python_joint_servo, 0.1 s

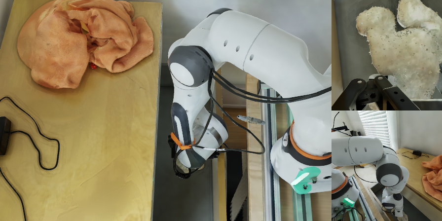R joints -33 93 2 -107 6 200 46, 283 -188 -409, 0 0 -100, 100 7 0, 59. Camera 308 432 1033, 4 -48 -88, -100 -9 0
arm.servo_j([-0.584, 1.626, 0.029, -1.864, 0.101, 3.498, 0.810])
arm.gripper.move(0.059)

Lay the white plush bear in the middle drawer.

arm.servo_j([-0.573, 1.658, 0.018, -1.826, 0.108, 3.483, 0.812])
arm.gripper.move(0.020)
